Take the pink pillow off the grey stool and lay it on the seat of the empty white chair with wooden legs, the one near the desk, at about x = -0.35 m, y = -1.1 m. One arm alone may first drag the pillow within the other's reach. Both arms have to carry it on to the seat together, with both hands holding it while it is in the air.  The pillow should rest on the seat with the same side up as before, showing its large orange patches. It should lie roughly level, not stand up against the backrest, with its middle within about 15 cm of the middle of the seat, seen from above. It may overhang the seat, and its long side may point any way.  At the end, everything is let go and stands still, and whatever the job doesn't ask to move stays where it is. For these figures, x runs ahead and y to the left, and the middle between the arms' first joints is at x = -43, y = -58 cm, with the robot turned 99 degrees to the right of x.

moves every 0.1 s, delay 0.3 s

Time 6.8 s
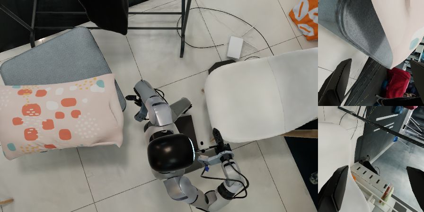C581 R562775266482555582465419547078e557775196 L462847314418555516448417518078e485780313

L472504491501501509500
L464506489501502511500
L464506493501502510500
L466506496501503509500
L471504498501502507500
L476504501501502505500
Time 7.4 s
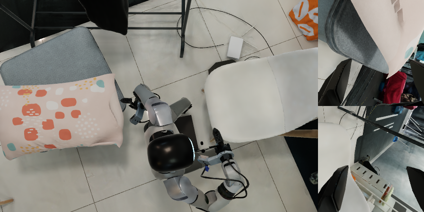C581 R562775266482555582465419547078e557775196 L452850309413546517457412519078e485784309

L481504505
L484504504
L490502504
L492503503
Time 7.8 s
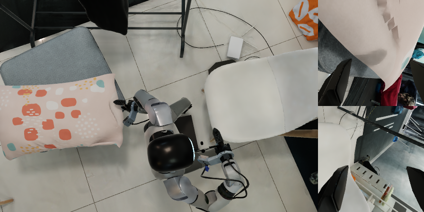C581 R562775266482555582465419547078e557775196 L443851308410540518463409519078e485787304

L493503503
L491503503
L491502503
L492502503
